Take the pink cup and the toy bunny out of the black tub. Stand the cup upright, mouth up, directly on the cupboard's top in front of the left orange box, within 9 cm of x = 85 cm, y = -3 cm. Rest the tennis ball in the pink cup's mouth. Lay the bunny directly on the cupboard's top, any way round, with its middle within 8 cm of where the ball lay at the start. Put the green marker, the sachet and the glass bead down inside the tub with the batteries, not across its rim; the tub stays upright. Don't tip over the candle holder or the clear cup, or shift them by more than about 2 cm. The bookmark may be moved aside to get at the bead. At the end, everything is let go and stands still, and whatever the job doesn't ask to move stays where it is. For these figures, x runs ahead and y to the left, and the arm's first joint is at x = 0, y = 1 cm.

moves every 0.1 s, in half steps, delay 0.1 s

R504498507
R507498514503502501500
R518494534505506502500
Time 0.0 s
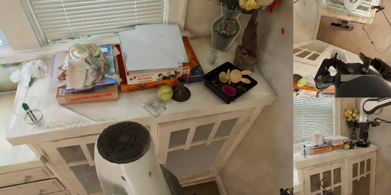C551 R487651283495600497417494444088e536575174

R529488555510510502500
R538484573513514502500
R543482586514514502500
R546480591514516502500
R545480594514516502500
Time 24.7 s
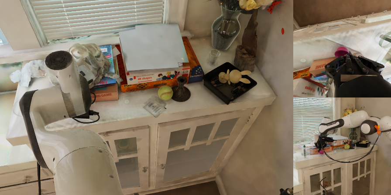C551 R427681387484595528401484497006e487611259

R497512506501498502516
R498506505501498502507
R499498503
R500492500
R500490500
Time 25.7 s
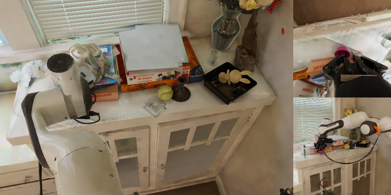C551 R426683388483594529401483496023e486613260

R502498495
R502500495
R502500495
R502502495
R502502495
R503502496
R504502495
R503502496
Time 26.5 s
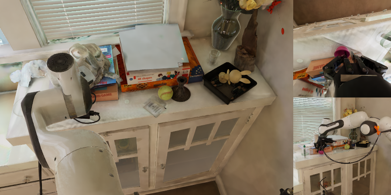C551 R426682388483594529402483496023e486612260

R503500496
hold
hold
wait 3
R503494496
R503484494
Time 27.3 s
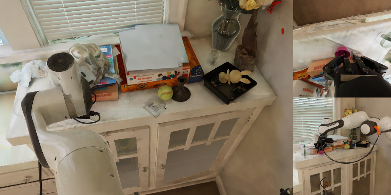C551 R426682388483594529401483496023e487612259

R507462487
R509442479
R532434479499504498500
R551434480500506496500
R576454490501508493509
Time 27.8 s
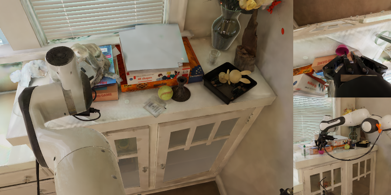C551 R428674386482594528402482496023e488607257

R593474501502512490509
R603490507502512490511
R603498511503512489500
R602498514503512489509
R599494516506512490506
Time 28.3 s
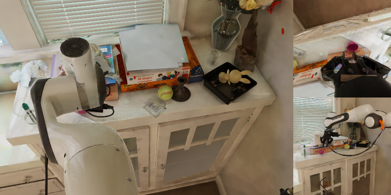C551 R444669386486595528401485503037e493600254

R598490519506512490509
R596488520508512489505
R595488522509512491509
R593488523509512491505
R594488525511512490509
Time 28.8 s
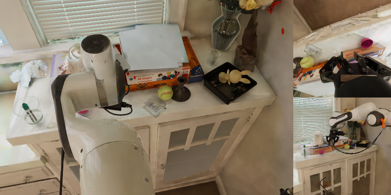C551 R462668387492596529401489511051e498596252

R595488527511512490505
R594488528511512490510
R594488528511512490506
R595486529511512490510
R595486529511512490505
